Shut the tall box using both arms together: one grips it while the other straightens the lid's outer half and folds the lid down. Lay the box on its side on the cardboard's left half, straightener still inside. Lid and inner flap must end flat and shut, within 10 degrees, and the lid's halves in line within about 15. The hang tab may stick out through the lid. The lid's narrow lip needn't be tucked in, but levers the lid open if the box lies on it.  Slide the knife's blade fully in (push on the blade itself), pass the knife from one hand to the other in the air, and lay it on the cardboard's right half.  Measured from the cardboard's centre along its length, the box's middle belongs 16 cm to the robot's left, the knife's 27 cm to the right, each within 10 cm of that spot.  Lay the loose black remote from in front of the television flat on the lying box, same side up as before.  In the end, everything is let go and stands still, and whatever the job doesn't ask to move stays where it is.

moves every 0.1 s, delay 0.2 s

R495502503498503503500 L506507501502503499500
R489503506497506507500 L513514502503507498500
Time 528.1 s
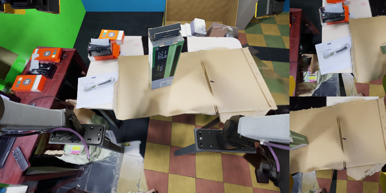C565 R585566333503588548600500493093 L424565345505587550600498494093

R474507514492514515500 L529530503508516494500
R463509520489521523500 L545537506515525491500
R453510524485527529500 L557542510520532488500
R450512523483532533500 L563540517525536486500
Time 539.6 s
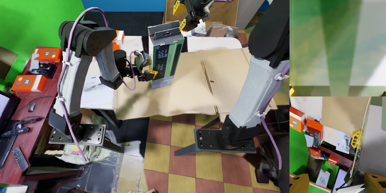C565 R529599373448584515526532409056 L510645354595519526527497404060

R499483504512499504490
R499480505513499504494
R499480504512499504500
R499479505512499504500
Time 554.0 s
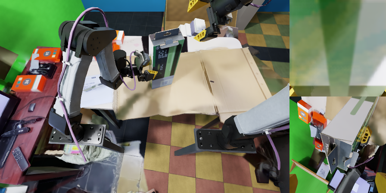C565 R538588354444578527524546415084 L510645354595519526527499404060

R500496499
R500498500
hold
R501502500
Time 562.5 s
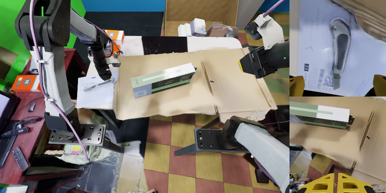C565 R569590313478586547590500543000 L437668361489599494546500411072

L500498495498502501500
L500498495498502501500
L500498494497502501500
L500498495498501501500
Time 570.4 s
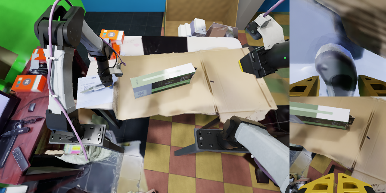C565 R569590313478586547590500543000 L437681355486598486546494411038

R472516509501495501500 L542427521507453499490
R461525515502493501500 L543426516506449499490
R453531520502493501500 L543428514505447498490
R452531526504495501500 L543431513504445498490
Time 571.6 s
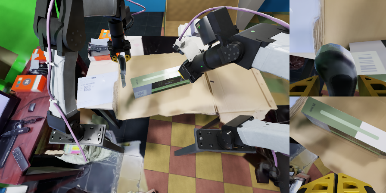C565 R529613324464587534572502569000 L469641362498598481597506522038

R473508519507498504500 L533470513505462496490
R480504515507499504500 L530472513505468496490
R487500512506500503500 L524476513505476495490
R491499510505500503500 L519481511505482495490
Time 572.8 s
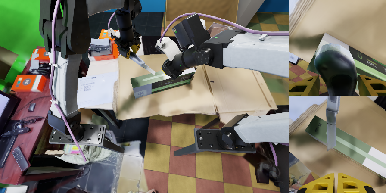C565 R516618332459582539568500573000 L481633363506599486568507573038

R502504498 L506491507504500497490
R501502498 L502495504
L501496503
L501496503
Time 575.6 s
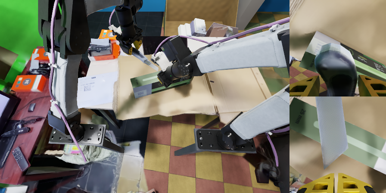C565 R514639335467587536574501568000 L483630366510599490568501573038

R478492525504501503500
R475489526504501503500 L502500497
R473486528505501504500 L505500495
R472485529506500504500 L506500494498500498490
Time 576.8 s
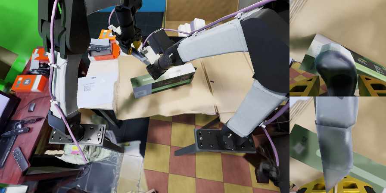C565 R504641344468588534574500567000 L483630366509599491568501573038

R505467505512496510526 L497499500
R499465510514496512540 L493500505502499502490
R495470513514495512527 L489500509503499503490
R492479512510495510515 L490500509503499503490
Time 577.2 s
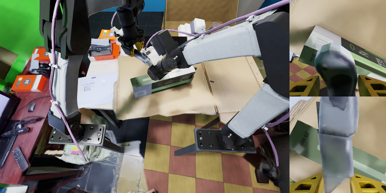C565 R507636342464585539574500568037 L486630363512598487569501572038

R493484510507495507500 L490501509503499503490
R494484509506496506500 L491500509503499503490
R495485508505497505500 L493500507503500503490
R496486507505497504500 L497500505503500502490
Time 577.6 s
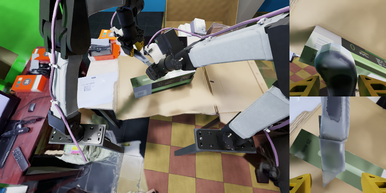C565 R506635343460582542572500569051 L485630363512598487569502573038

R496487507505497504500 L500500504
R497488506504498503500 L501500503
R497491504503499503500 L502499503
R498495502 L502499502
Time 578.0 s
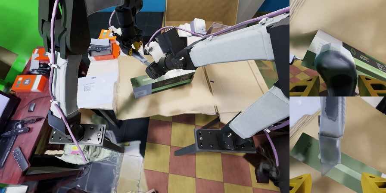C565 R505632345457579544571500570051 L483630364509599488568503573038

L503499502
L503499502
L502499501
hold
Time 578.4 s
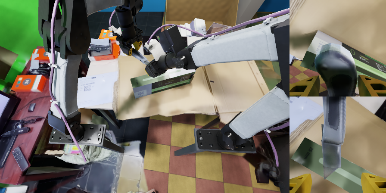C565 R504631345456578545571500571051 L483630365509599489568502573038

hold
hold
hold
hold
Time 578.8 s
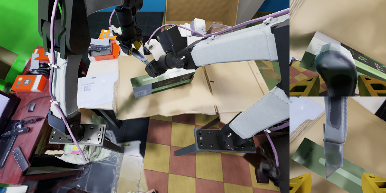C565 R504631345456578545571500571051 L484630365510599490568501573038

hold
R503502498498501498484
R505503496496502496484
R507504494495503494473
R509505493494504493481
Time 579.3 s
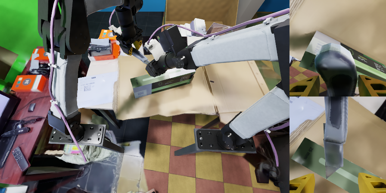C565 R505631345456578545571500571040 L484630365510599490568501573038

R508503493494505493473
R508501495494506493482
R504502499495505495500
R501504501497504496500
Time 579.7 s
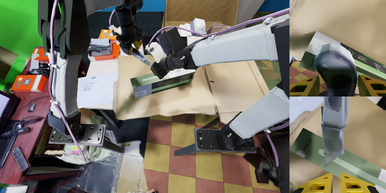C565 R507634342460582541572500570002 L484630365510599490568501573038

R498508502498503497500
R497512503498503497500
R491512508498502497500
R484511514499502497500
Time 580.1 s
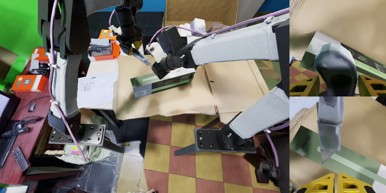C565 R508634342462583540573501568000 L483630365510599490568501573038

R480506517
R480503515
R484503512
R485502512 L502500498
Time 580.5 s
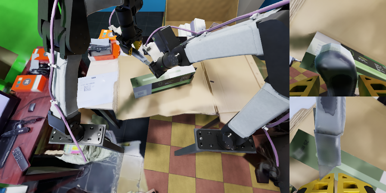C565 R505636345464585539573500568000 L483630366508599491568501573038

R486501511 L504500497
R488500509 L505500496497501498490
R488499509 L505500495497501498490
R488498508 L505500495497501498490
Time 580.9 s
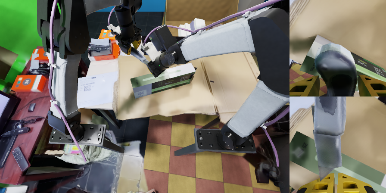C565 R504637346465586538573500568000 L482630367507599492568501574038

R488498508 L505500495497500498490
R488498508 L505500495497500498490
R490498507 L504500496498500498490
R494498506 L504500496
R495497505 L503500496
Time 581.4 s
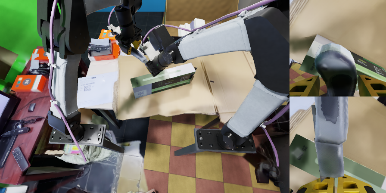C565 R503637347466586538574499567000 L482630367508599492568501574038

R495496505 L503500496
R495496505 L503500497
R495496505 L503500496
R503493499 L503500496
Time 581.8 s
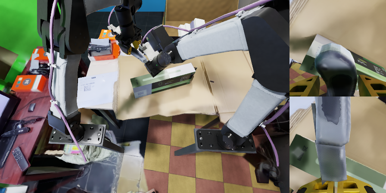C565 R502638347467586538574499567000 L482630366508599492568501574038

R511491492 L503500497
R513484491505498505526 L503500497
R515477491508496508526 L502500497
R511476495509495509540
R508483497508494508527 L494501506502500503490
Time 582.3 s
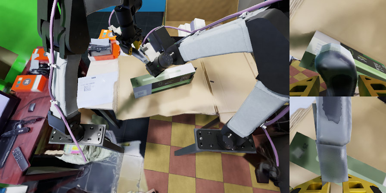C565 R503636346465585540574499567017 L484630365511599489568501573038

R508496494504494504515 L489502509503499504490
R509504489500495500500 L489502509503499504490
R511506488499496499500 L490502509503499504490
R511506488498496498500 L492502508503499504490
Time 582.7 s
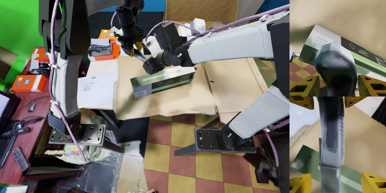C565 R502629348457577547573499568051 L486629363513598487569501573038

R512506488498496498500 L494501507503499503490
R512506487498496498500 L497501505
R511505489498497498500 L499501504
R506503493 L500501503
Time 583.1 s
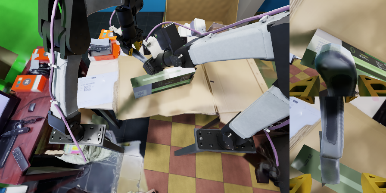C565 R503630347456577547572499569051 L484630364510599488568502573038

R503502496 L501501503
R503503497 L502501502
R503504497 L502501502
R503503497 L502501502
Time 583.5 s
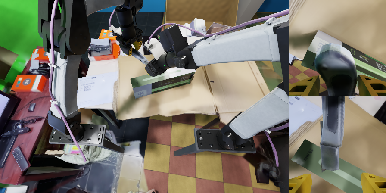C565 R504630346455577546570499571051 L483630364509599489568502573038

R502503498
R501501499
hold
hold
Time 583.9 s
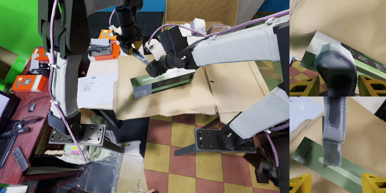C565 R505631345456578545570499571051 L484630365509599490568501573038

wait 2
R497499503
R494499506
R486498513501501501500
R477498520502502502500
R472498525502502502500
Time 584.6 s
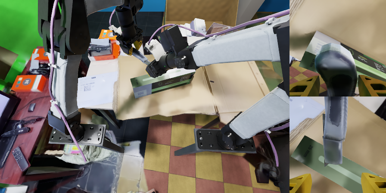C565 R505631345456578544570499571051 L484630365509599490568501573038

R472503524501503502500
R477504518501503501500
R482504514501503501500
R488503511501503501478
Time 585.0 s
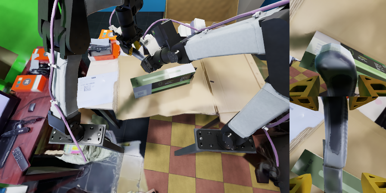C565 R499629351454577545570500571051 L484630365509599490568501573038

R491503509501502500478
R492504508501502500488
R492504508
R492505507
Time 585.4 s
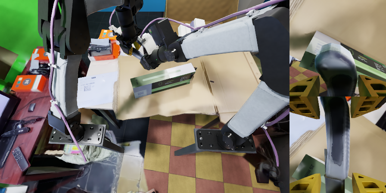C565 R497629352454576545571500571030 L484630365509599490568501573038

R493505507
R494504506501502500479
R496501504501501501479
R496499503502501501483
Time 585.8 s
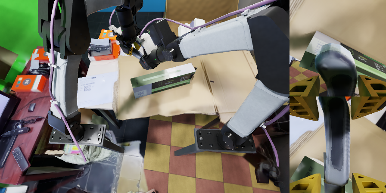C565 R496631353455577546571500570027 L483630365509599490568501573038

R497498503501501501483
R498498503501501501483
R499498502
R499498502
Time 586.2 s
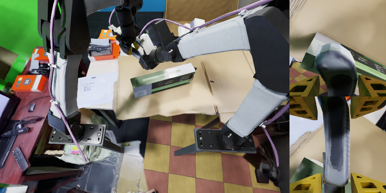C565 R496631353455576546571500570027 L483630366509599491568501573038

R499498502
R499498502
R499498502
R499498502
R499498502
R499498502
R499498502
R499498502
R499498502
R499498501
R499498501
R500498501
hold
R499498501
hold
R500498501
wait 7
L500499499499500499516
L500499500499500499516
L500498500499501500526
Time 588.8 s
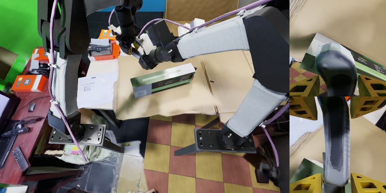C565 R496631353455576546572500570027 L483630366509599491568501574039

R502503497 L495498502501503502514
R503505495498498497490 L491492505502504504507
R503505495498498497490 L489486506502504504500
R507505491498498497490 L480471510503504505500
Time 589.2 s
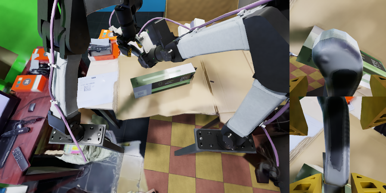C565 R495629355454574549573500568027 L485629365514598488565500576065

R512505488498498497490 L472462512503504505500
R525505479498500497490 L440471508503505508500
R538506470498501497490 L411484504503505510500
R558504475500508498490 L386495498503506512500
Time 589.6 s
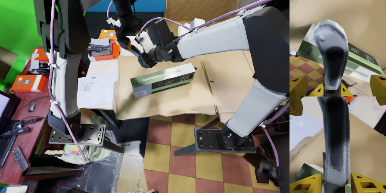C565 R495630354454575548573500568027 L484619367516598491565497576065

R571500488502515500490 L379490498508508512500
R582502500503522501490 L380484502513512512500
R587504505503526501490 L384485506515514513500
R589507505502528501490 L386491504515515514500
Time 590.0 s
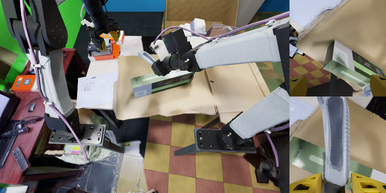C565 R517633347463577551581500559027 L450620366513598487559503581065

R589507504502528501490 L387496498513515516500
R588509503502528501490 L390499488513515517500
R586510502502527500490 L392499482513515518500
R582514502502525500490 L397500473513515519500
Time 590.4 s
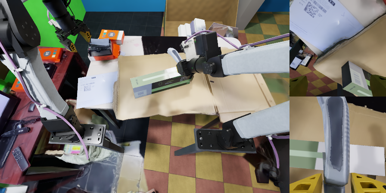C565 R547636349481577561596500529027 L418621365509599494559499580065

R578518501502524500490 L399502468513514520500
R572526500502521500490 L403506458513514521500
R568536498500519500490 L405509452513514522500
R562544497500516500490 L408511444512514524500
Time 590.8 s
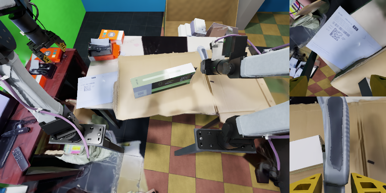C565 R576640350503576565600500496027 L391626353505600503560495580065

R558544499502514500490 L409512441512514525500
R554545502503513499490 L412513439511514526500
R553543506505512499490 L415513438511514526500
R555540512507512498490 L423514438510515525500
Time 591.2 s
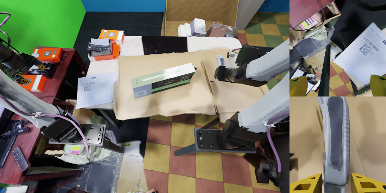C565 R598658347517580558596500473027 L368635330497599511560493580065

R558537515508513497490 L429515437509515525500
R550533513507511497490 L439519435507515524500
R540532510505509497490 L446525432505515522500
R522526505504504498490 L458534429502514519500
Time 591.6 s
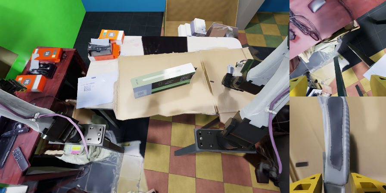C565 R614672348526579556591499458027 L351641311487597522560490579065

R509523500 L466537428501514518500
R500520496 L475537426499514518500
R498520496 L480537425499513518500
R498516497 L484537426497513517505
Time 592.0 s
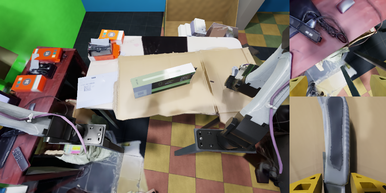C565 R623680350531576557588499453027 L341653288480593530561488578065

R498512497 L487536429497513516505
R498507496 L487530437496513515500
R498505496 L482523441495512516500
R497505495 L481516450493512516500
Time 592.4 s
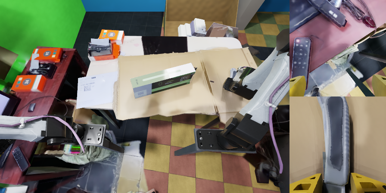C565 R623684351532575558588499453027 L340667266476590536562486577069

R496506494 L485514458493511513500
R496506493 L490510469493510511500
R496507493 L492508475493509509500
R496506493 L494504482493508508500
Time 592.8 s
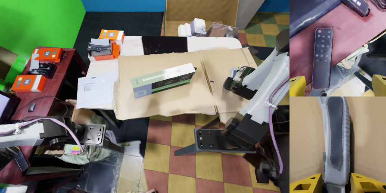C565 R623684351532574558588499453027 L337673253470587538565489575069

R496504494 L494502486493507507500
R497502495 L495501488493506506500
R497502496 L495502488493506506500
R497502497 L495502487493506505500
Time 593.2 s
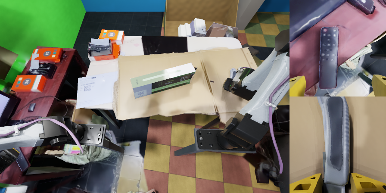C565 R623685350532575558588499453027 L336674251469586539567491573069

R497501498 L495502487493506505500
R498501499 L496502488493505505500
L498502491494503503500
L499502494495502502500
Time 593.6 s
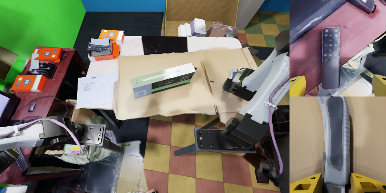C565 R622686350531575558588499453027 L335674250468586539570494572069

L501502497497501500500
L502502498
L503502500
L503502500
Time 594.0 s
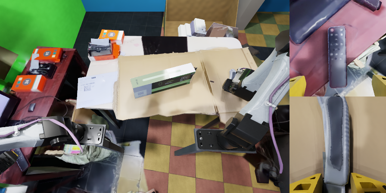C565 R622686350531576558588499453027 L334674248466586537572499570069

L503501501
L502501501
L502501501
L502501501
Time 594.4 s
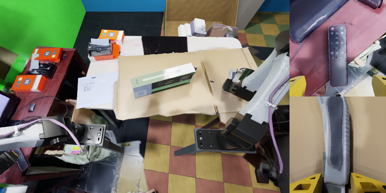C565 R622686349531576558588499453027 L335675248466587536572499570069

L502501501
L502501501
L502501501
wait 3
L499506502
R500501500 L498511503
R500502500 L493524505
R500503501 L487533507
R500501501500500500516 L481538506499498502500
R500502501500500500516 L475537505498498504500
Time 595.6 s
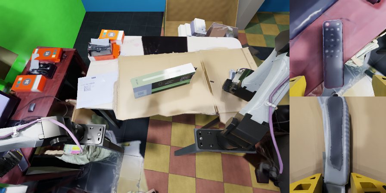C565 R622686349531576558588499453027 L337681249469587537571496570069

R500501501499500501527 L474525502497499505500
R500500500499500501515 L475516498497499506500
R499496497499500501508 L479510495497499505500
R497492495 L481510495497499505500
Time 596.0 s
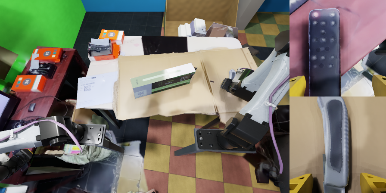C565 R622686350531575559588499453052 L336694252470588538570493571069

R495480491 L485508497498500504500
R494466488 L487505498498500503500
R494450488 L487500498498500503500
R495442489 L486498498498500503500
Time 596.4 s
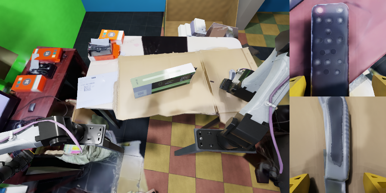C565 R621684348531576558589500453056 L334699251468587537570495571069

R493443484 L487498499498500503495
R489447478497500502500 L487498499499500502495
R488457476495500503500 L488498499499500502488
R487465477494500503500 L489498499499500502490
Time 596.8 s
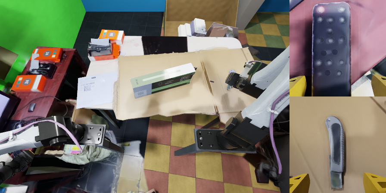C565 R621663346533572561588499453056 L334699251468587536570496571065

R488481479493500504500 L492498501499501502460
R488492479492500505500 L495498501499501501463
R489501482493500505500 L496499500499500501480
R491503484494500504500 L497499499500500500481
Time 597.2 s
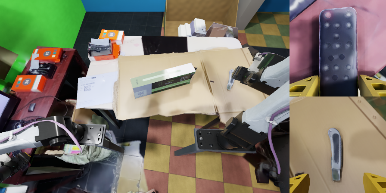C565 R620651344534571562588499453056 L332699251467587536570498571040

R492502488495500503500 L498499499500500500481
R494500490497500502500
R495498492
R496497493 L502500501
